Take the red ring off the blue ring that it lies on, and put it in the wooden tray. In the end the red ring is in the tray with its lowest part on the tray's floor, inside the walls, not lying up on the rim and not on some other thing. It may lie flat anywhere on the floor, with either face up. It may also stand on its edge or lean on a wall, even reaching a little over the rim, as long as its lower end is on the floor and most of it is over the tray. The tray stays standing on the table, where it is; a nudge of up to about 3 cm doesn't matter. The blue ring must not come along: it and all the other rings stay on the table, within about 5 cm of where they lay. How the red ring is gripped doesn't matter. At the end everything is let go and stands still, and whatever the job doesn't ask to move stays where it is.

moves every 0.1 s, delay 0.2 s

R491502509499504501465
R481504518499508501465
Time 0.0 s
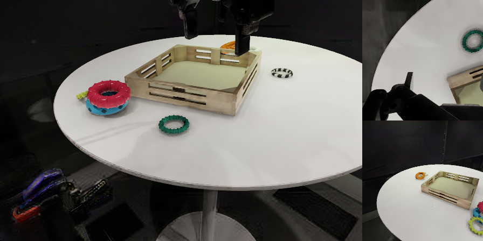C532 R510527337505599510435496576088e408422273

R466507533498512502468
R455508543498514502477
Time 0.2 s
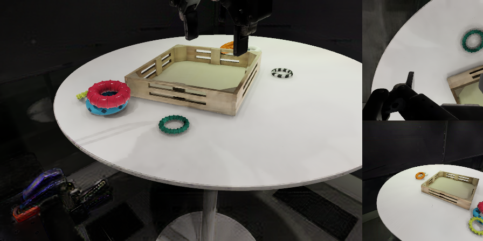C532 R509527338505599510436496577080e408422273

R449509549498515502486
R446509551499515502495
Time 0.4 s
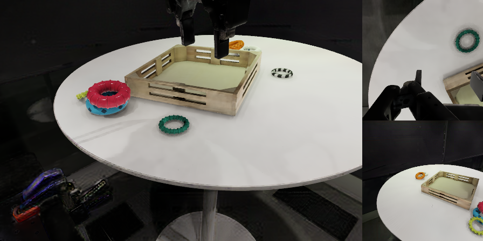C532 R505528343504600508441496580062e407422274

R445509550499516502500
R446510550499516502500
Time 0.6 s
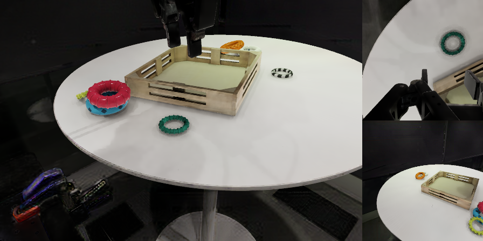C532 R497530351504600506446497584052e406422276

R447511550499516502500
R448513551499516502500
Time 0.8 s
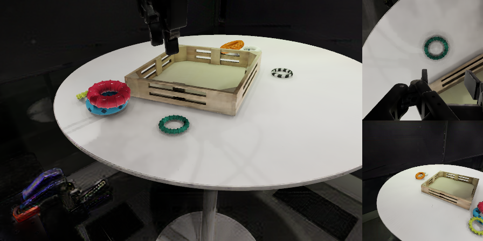C532 R491531357504600505451497587052e406422276

R449517551499516502500
R451520553499516503500
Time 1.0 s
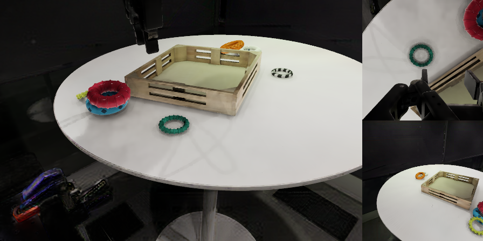C532 R480533366504600504459498591052e405422278

R456522550499516503500
R461524547499516504500
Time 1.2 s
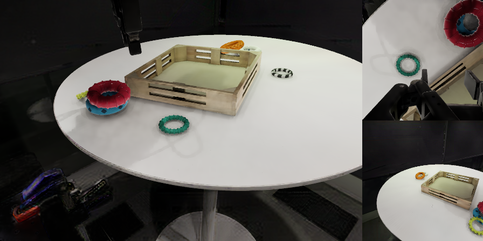C532 R472536372504600503466499594052e406422281

R471522539499516504500
R478519532499516504500
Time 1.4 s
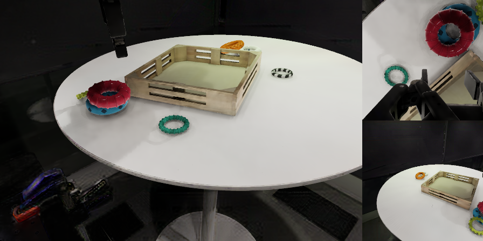C532 R467538377504600502471499596052e407422283

R489512522500512503500
R496505515500508502500
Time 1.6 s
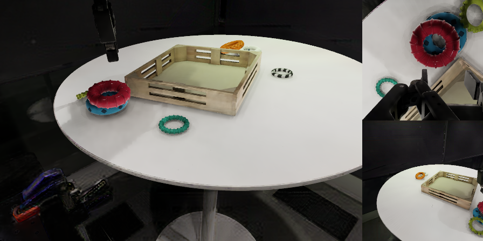C532 R460543384502600501480500598052e410422288

R500500510500504501500
R500497507
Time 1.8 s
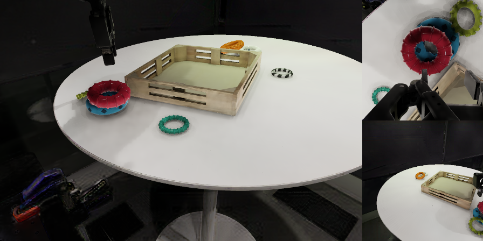C532 R458545386501600501485500599052e412422291

R500497506
R500497505
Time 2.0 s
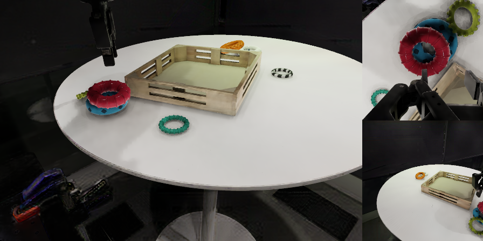C532 R458546387500600500487499599052e413422292

R500498504
R500499502
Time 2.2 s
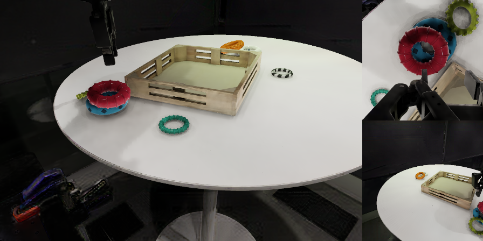C532 R458545387500600501488499599052e413422292

hold
hold
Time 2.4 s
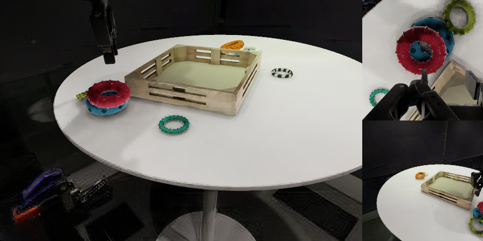C532 R458545388500600501488499599052e413422292

hold
hold
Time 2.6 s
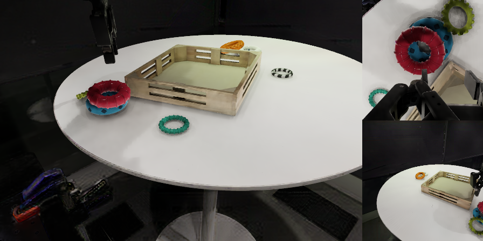C532 R458545389500600501488499599052e414422293

hold
hold
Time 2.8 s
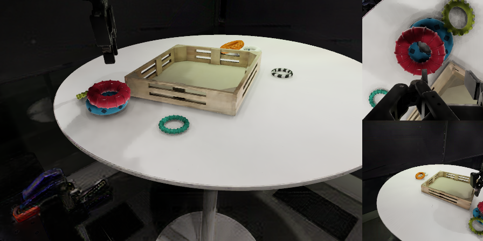C532 R458545389500600501488499599052e414422293

hold
hold
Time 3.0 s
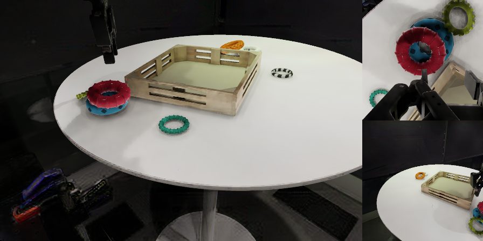C532 R458545388499600501488499599052e414422293

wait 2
R497508498
R495516497
R493527496
R493534495
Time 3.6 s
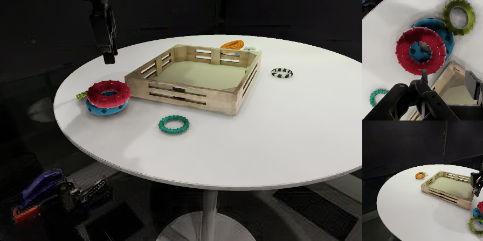C532 R458545388499600500488500599052e414422293

R494536496
R496529497
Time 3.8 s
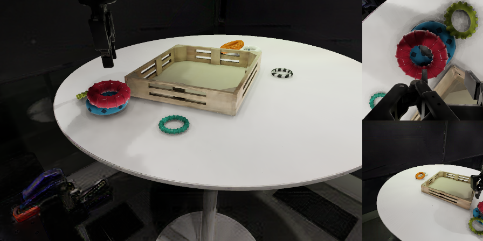C532 R457548388499600499488501599052e415422294

R498525498
R499520499
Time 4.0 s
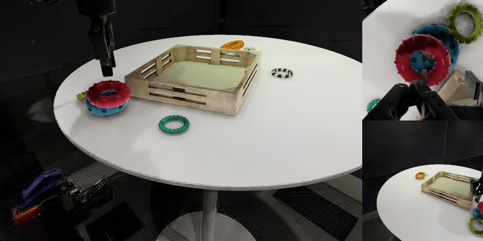C532 R456552387499600499488501599052e416422295

R500518499
R500517499
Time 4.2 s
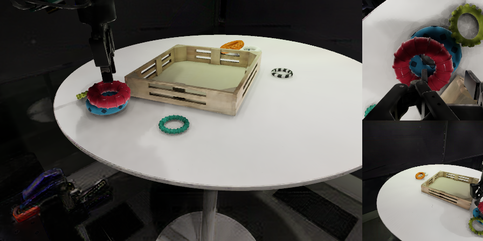C532 R456556387499600499488501599052e418423297

R500516499
R500514499
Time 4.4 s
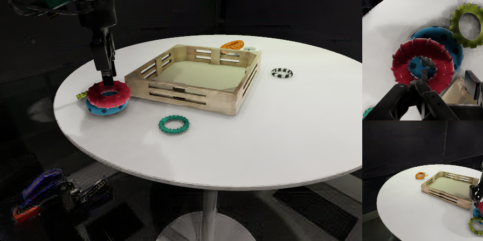C532 R456557387499600499488501599052e419423298

R499513499
R499513499
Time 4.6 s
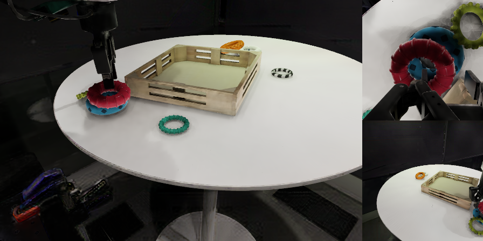C532 R456559387499600499488501599052e420423299

R499512499
R500510499
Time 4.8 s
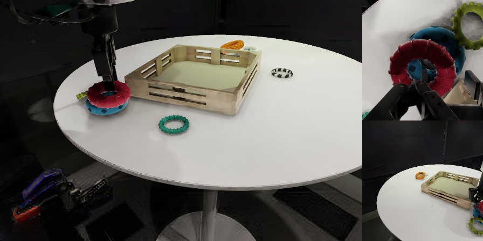C532 R456561387499600499488501599052e421423300

R500507499
R500505499
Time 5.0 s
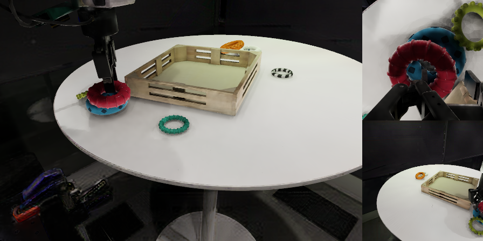C532 R456562387499600499488501599052e422424301

R500504499
R500504499
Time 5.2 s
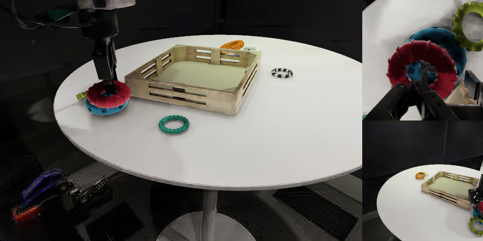C532 R456563387499600499488501599052e422424301

R499504498
R499503498
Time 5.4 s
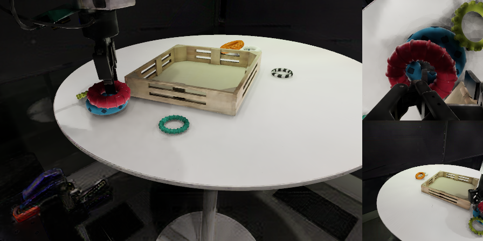C532 R456563387499600499488500599052e422424301

hold
hold
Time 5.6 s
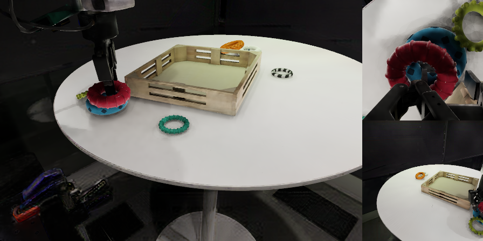C532 R456563387499600500488500599052e422424301

hold
hold
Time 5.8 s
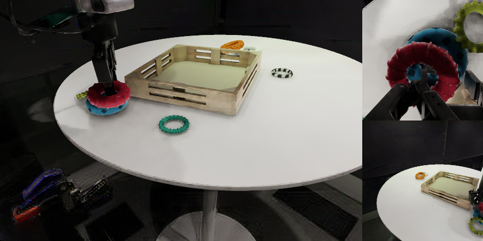C532 R455564387500600500488500599052e422424301

R500499500500500500460
R500499500500500500460
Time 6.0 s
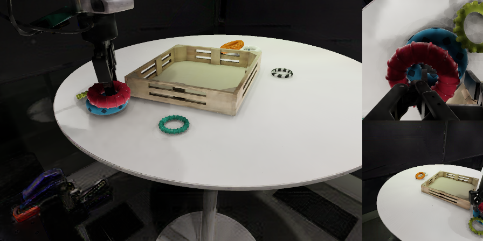C532 R455564387500600501488499599052e422424301

R500499500500500500460
R500499500500500500460
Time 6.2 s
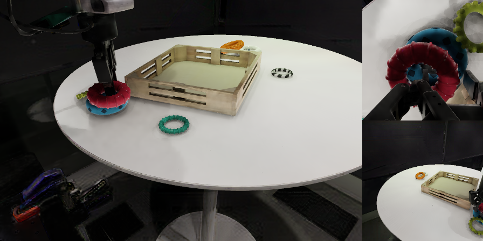C532 R455564387500600501488499599049e422424301

R500499500500500500469
R500499500500500500472
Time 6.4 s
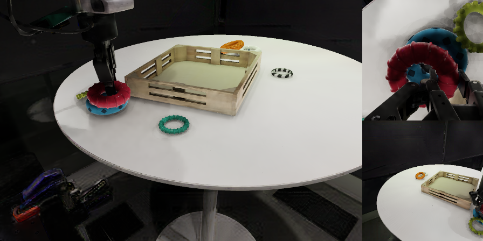C532 R455564387500600501488499599029e422424301

R500499500500500500472
R500499500500500500472
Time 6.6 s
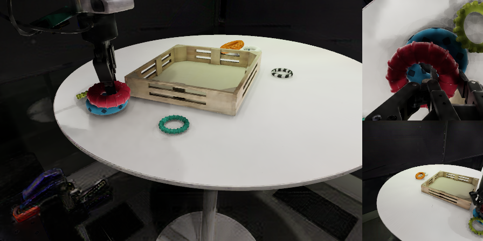C532 R455564387500600501488499599028e422424301

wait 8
R500491500
R500483500
R503469502
R505456503
R518451515
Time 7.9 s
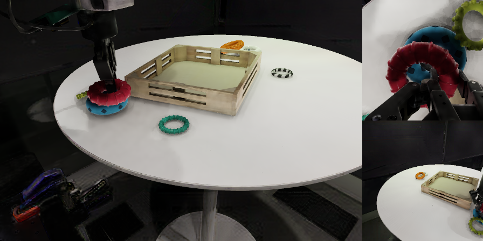C532 R456563387500600501488499599028e421424301

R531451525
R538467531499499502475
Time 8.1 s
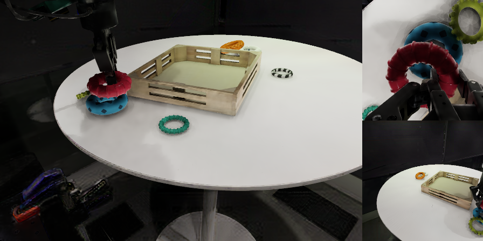C532 R458556388502600501490499599026e418423298

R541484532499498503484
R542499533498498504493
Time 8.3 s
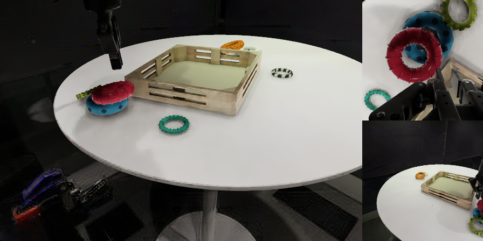C532 R460550390503600501490499599016e417422296

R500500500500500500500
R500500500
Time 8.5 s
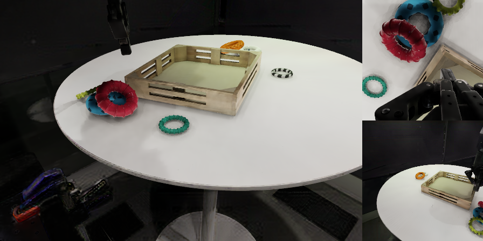C532 R467543395503600503491498600000e419423297

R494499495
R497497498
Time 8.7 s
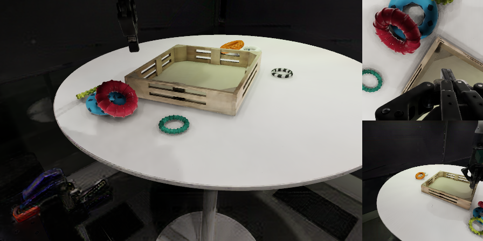C532 R470543397503600503491498600000e421423299

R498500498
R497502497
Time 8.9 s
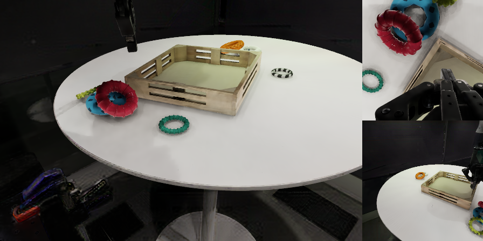C532 R469542397503600503491497600000e420423298

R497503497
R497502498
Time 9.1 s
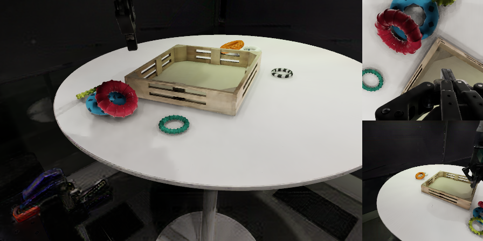C532 R469542397504600503491497600000e420423298

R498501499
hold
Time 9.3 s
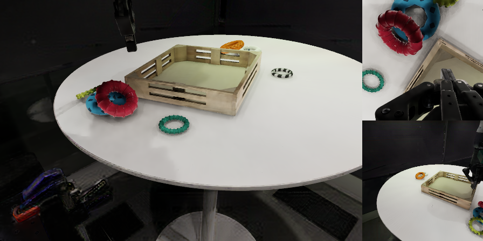C532 R469542396503600503490498600000e420423298

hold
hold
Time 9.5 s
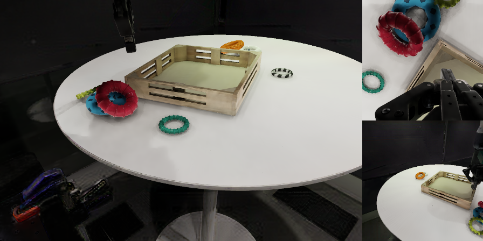C532 R468543396503600502490498600000e420423298

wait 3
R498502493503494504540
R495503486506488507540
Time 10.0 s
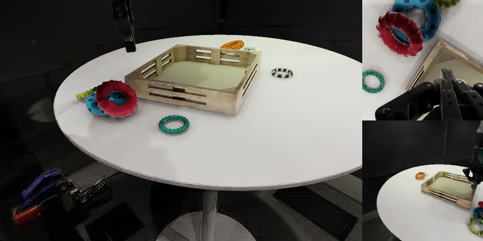C532 R468543396503600503491498600000e420423298

R492504476509484509540
R494504470510483509540
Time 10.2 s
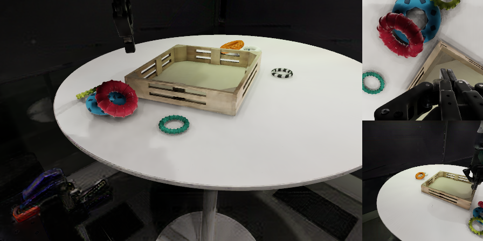C532 R468543396503600503490498599002e420423298

R495503470509485507532
R495501474508485506524
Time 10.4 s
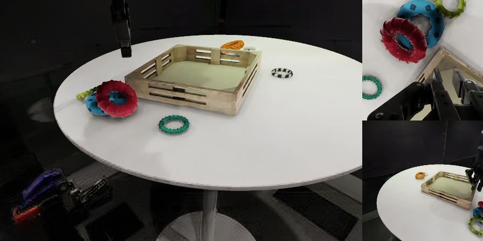C532 R466544393495600507482492598024e418422295

R495501479508486505515
R495500484507488504507
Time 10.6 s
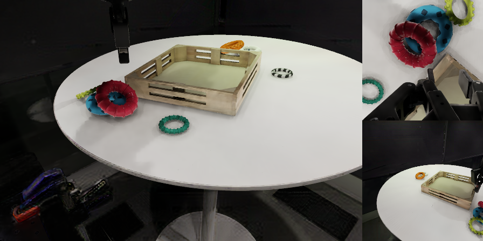C532 R465545388491599510476488596041e416422292

R495500488506489504500
R496500491506491503500
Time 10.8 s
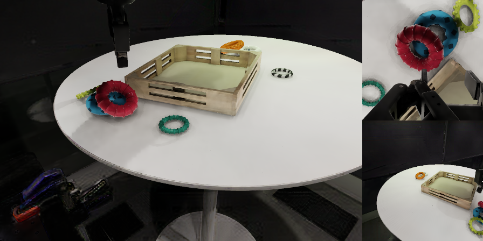C532 R464545385487598512471485594053e414422290

R496500493506490504500
R496500493507488506500
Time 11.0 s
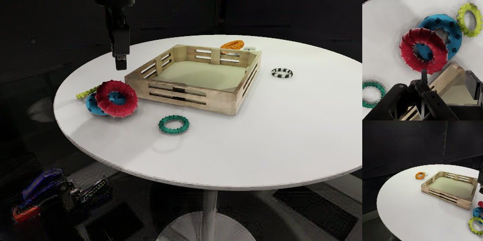C532 R463545382485598514467482593053e413421288

R496500492507487507500
R496499493506488506500
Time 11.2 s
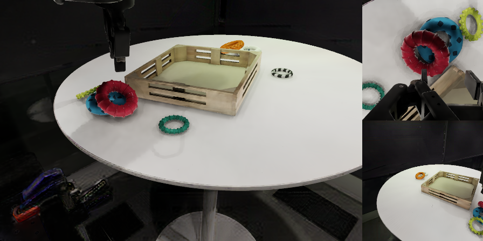C532 R463545382484598515465480592053e413421288

R497498496505491504500
R497498499504494503500
